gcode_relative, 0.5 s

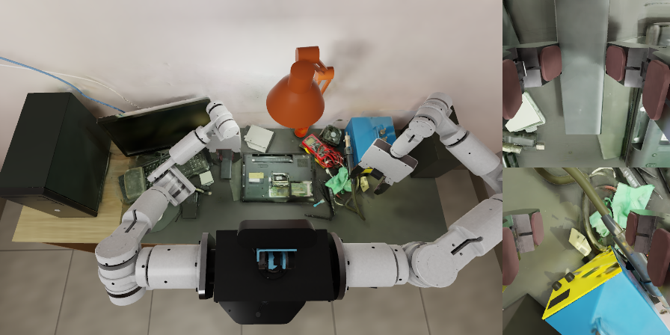R 350 -436 185, -2 0 -100, 65 76 -1, 101. L 534 173 33, -1 0 -100, -5 -100 0, 45. Camera -47 45 1338, 38 1 -93, -1 -100 -1

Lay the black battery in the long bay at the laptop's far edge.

T1 G91 G1 X4.0 Y32.7 Z-0.5 A-0.3 B-0.5 C-24.1 S101.0
T2 G91 G1 X-18.0 Y-13.0 Z23.3 A0.0 B-0.1 C0.1 S43.7
